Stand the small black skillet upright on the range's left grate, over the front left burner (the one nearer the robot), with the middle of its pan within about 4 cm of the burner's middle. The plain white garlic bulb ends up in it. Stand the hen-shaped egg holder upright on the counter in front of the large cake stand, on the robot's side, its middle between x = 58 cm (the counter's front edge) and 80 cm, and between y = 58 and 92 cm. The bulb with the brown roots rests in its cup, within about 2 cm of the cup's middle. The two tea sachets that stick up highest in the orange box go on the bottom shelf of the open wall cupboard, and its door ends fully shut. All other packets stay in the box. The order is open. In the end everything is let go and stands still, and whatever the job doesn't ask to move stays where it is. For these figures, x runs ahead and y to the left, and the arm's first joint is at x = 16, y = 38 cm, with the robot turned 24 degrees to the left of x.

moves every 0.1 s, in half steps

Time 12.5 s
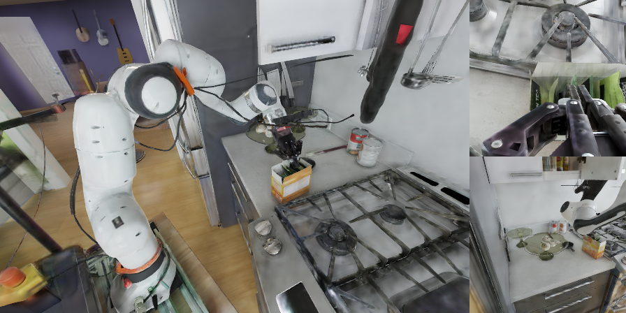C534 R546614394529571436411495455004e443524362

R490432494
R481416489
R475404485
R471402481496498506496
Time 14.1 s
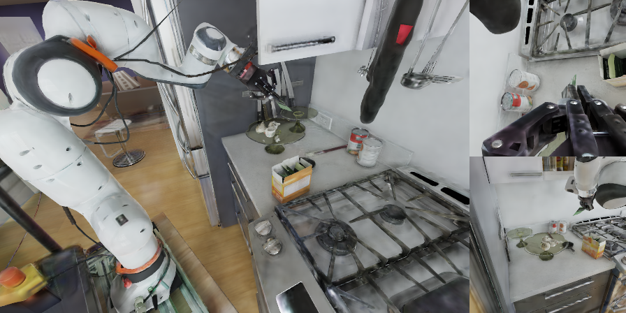C534 R533554420574562473432567469004e414511340

R505348578540496464497
R517338563539496466497
R532330543537496468497
R541326530535496468497
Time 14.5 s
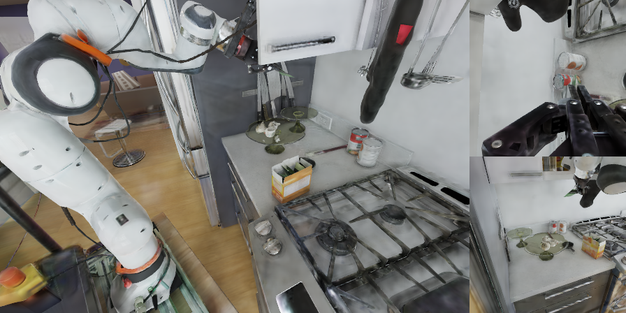C534 R535530431585552487447583482004e414511340

R555328520533496471497
R567330511531496473497
R596350508527496477497
R624370509523498479497
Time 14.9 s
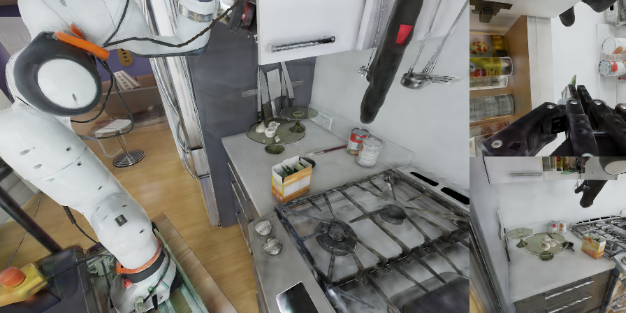C534 R543505433591540497459591495004e416512342

R659412509515500485497
R681446510508500492497
R685476512
R679490514
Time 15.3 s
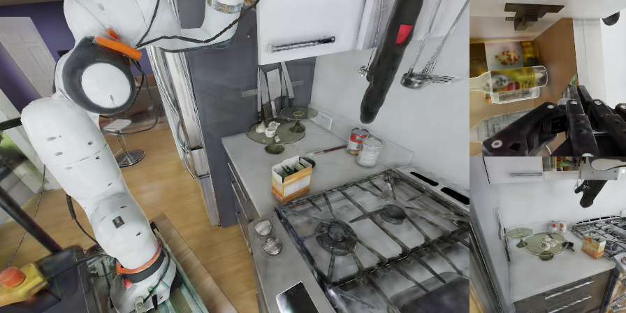C534 R566498432594535498465594502004e429515350

R645498516
R613500515
R587504514498494502497
R571506511498494502497
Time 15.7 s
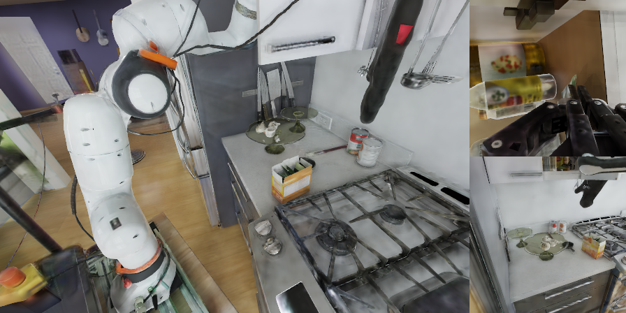C534 R583500434593535498465593502004e441522359

R558506507498494502497
R548504504
R532500503
R520496501
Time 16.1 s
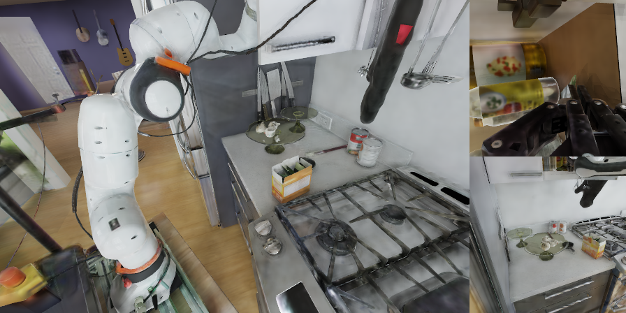C534 R590502434594535498465594502004e447525361

R510494502
R506494500498494502497
R504494500
R504494498
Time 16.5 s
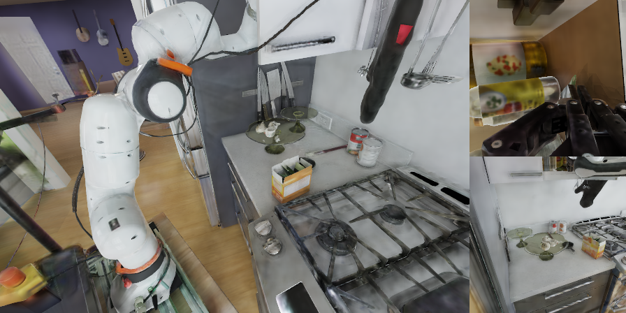C534 R590502435594535499465594501004e447526362

R504494498
R502496498
hold
hold
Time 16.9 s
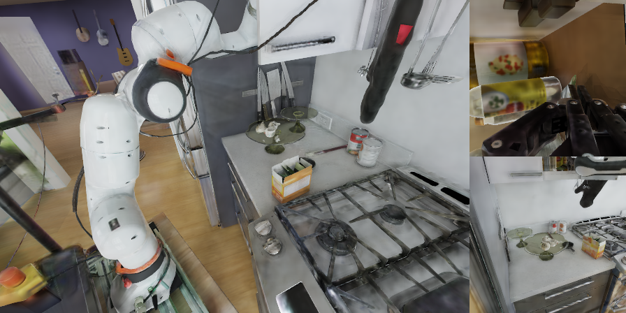C534 R591501434593536500464593500004e448526362

hold
hold
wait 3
R498500500500502500516
R498500500500502500516
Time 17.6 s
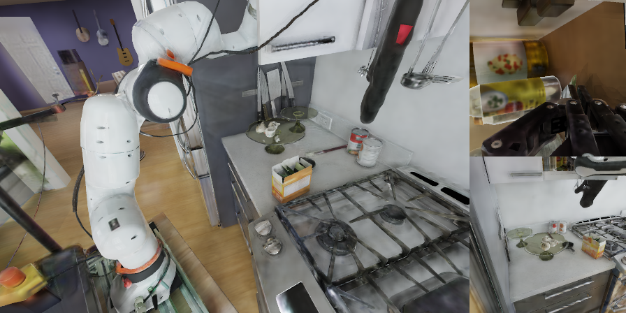C534 R591501434593536500464593500009e448526362

R498500500500502500514
R498500500500502500506
R464498500
R430494499
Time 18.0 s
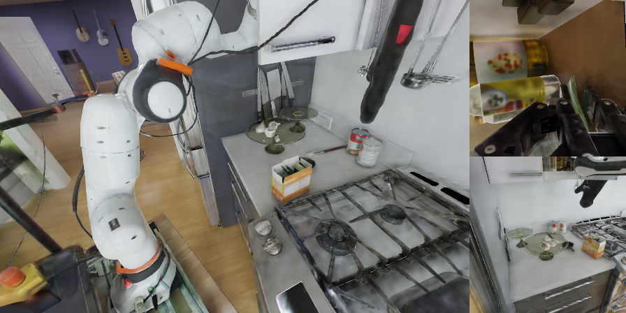C534 R590501435593536501464593500019e447525361

R394494499
R367496488
R353514480498504506500
R347534477496506510500
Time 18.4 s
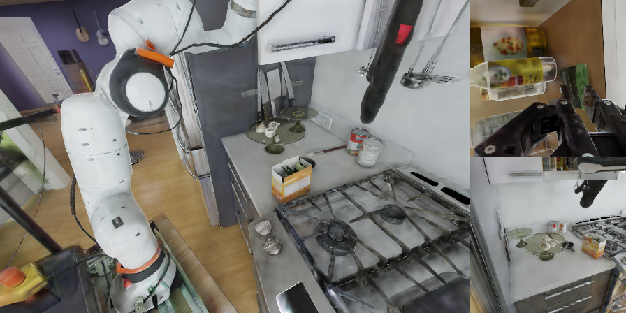C534 R576499439593536502464593500019e438520358

R343572483493506516500
R339602491491506522500
R346630493487508527500
R351644491485508527500
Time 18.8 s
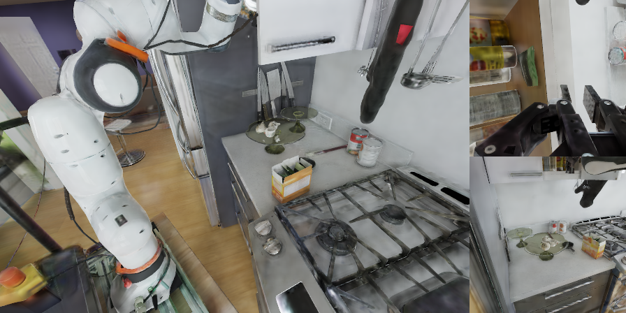C534 R556510442589546501454589496019e427515351

R367656472479510527500
R378662453475510525500
R395664429469512523500
R404664412465512522500
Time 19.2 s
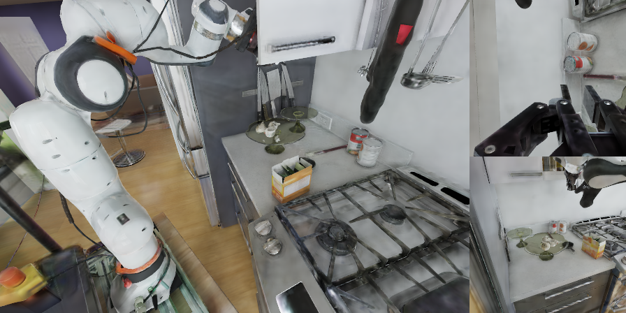C534 R542533440582557491443581486019e421513348

R412664402463512518500
R413662398463512518500
R415658396461512516500
R415654396461512514500
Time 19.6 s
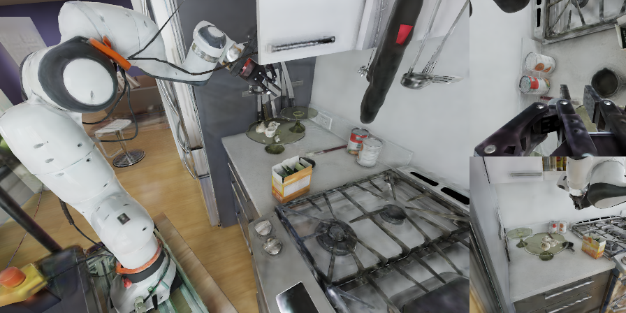C534 R533558430574563477433570475019e418512345

R419650395459512514500
R423648395459510514500
R443644388457508520504
R461642384457508524500
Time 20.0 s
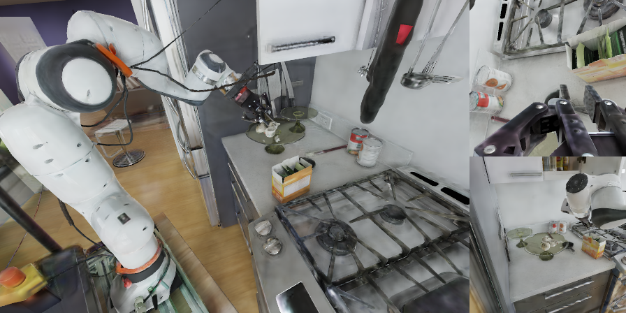C534 R525581418566565462425556465022e418512345

R489628384459504532500
R511620387462504540500
R526596399468502539500
R530576413472502537500
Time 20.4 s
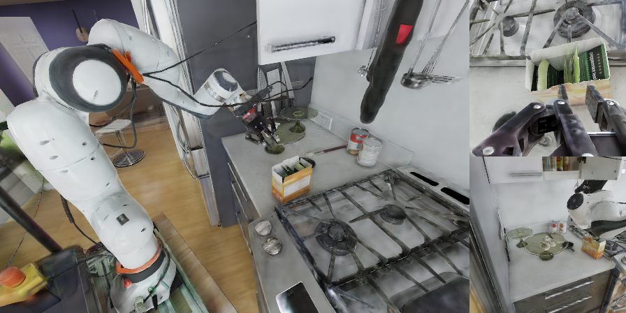C534 R527598404554568449416535458023e422513347

R523554437479502529500
R516536457485500523500
R505518476491500514500
R497506486494500508500
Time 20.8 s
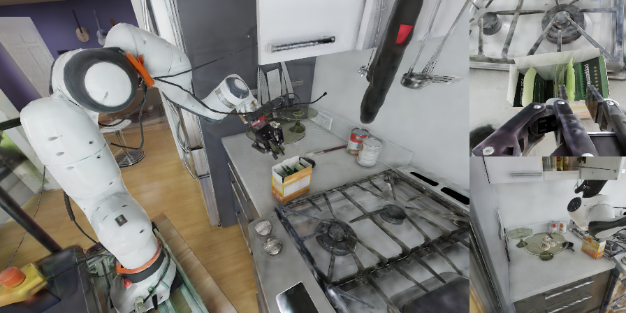C534 R531604398546570445413523455023e426514350

R494500490
R492498490
R491498488
R491500488
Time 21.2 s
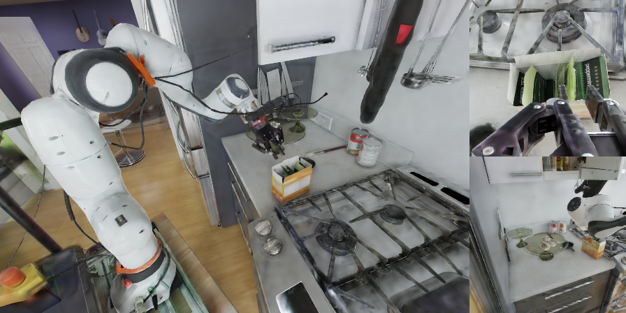C534 R531604398546570445413522455023e426514350

R491498488
R492498490
R492498492
R494498496
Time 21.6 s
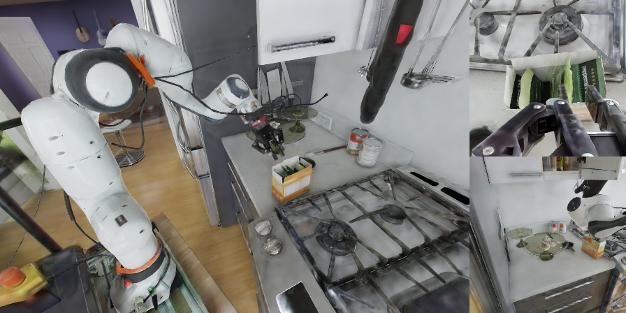C534 R531604397545570444413521456023e426514350

R496498498
R496498498
hold
hold
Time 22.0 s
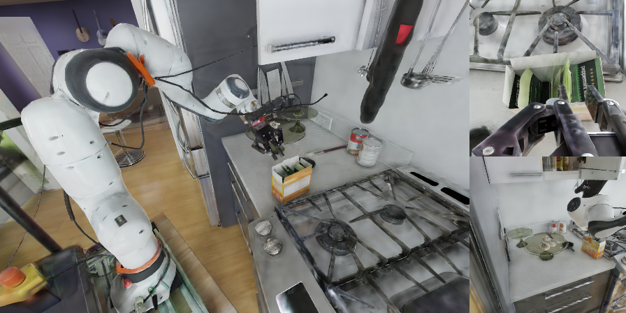C534 R530604397545569444413520456023e426514350

hold
hold
hold
hold
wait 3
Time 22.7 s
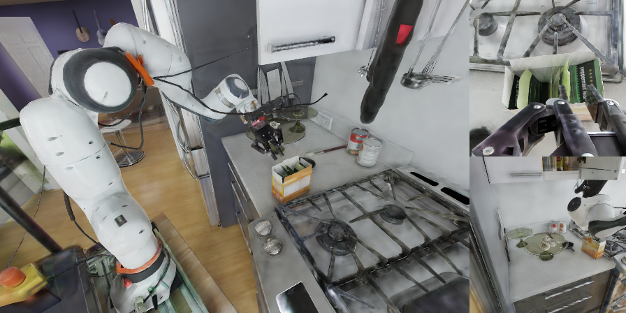C534 R530604396545569444413520456023e426514350

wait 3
R508510496
R514516489
R519524485
R525530483
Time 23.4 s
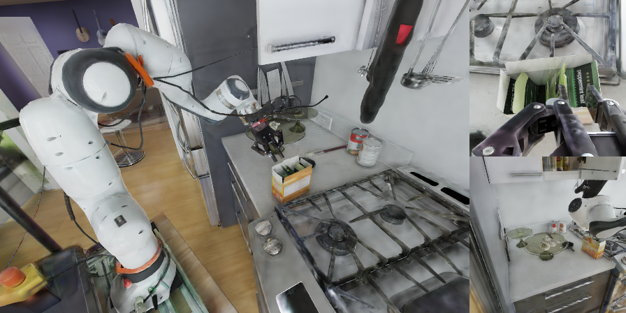C534 R530605394544569443412519456023e426514349

R529532487
R532532489
R532532489
R534530491
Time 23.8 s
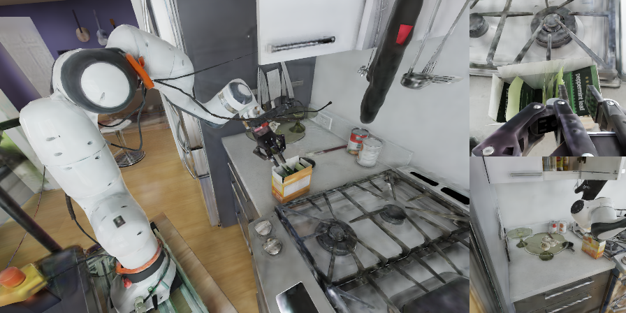C534 R531609391542570443412519457023e426514349

R534530491500496494500
R534530493500496494500
R534528493500496494500
R534528495500496494500
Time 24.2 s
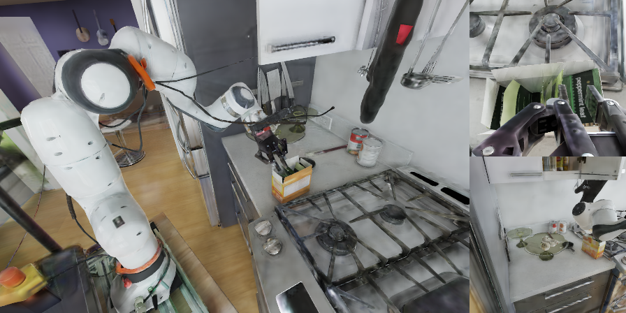C534 R532612389542570443411518457023e427514349

R532522497500496494495
R530520501500496494495
R528518503502496494500
R526514505502496492500
